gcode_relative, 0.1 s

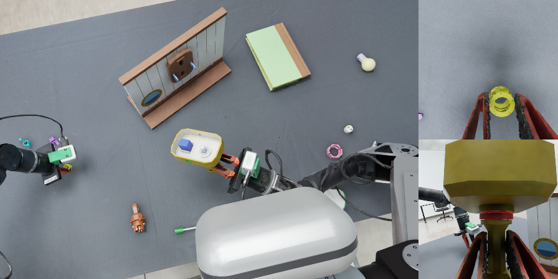R 318 24 271, 58 79 20, 81 -57 -14, 14. L 451 439 45, 1 -27 -96, -99 -10 2, 21. Camera 164 69 1029, 26 -7 -96, -25 -97 0

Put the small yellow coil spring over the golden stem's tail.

T1 G91 G1 X15.1 Y9.7 Z-9.8 A-1.9 B-1.7 C-0.6 S0.0
T2 G91 G1 X-1.9 Y-11.9 Z17.5 A-0.9 B0.3 C-0.9 S1.0
